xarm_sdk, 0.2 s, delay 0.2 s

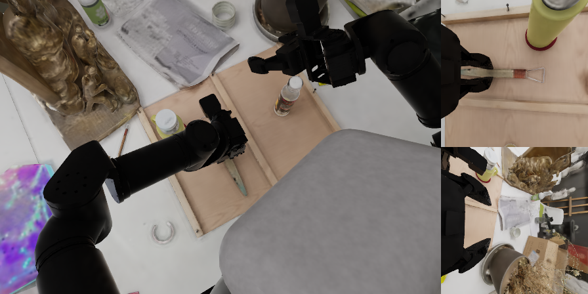R 491 -230 253, 70 12 -70, 17 -99 0, 92. L 323 -46 20, 0 0 -100, 0 -100 0, 19. Camera 155 62 898, 23 -11 -97, -45 -89 0
right.set_servo_cartesian([490.8, -230.3, 253.1, -179.8, -45.4, 9.7])
right.set_gripper_position(847)
left.set_servo_cartesian([323.4, -45.6, 19.7, 180.0, -0.1, -0.1])
left.set_gripper_position(179)

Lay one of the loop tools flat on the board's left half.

right.set_gripper_position(850)
left.set_servo_cartesian([322.6, -46.1, 17.4, 180.0, -0.1, -0.1])
left.set_gripper_position(437)
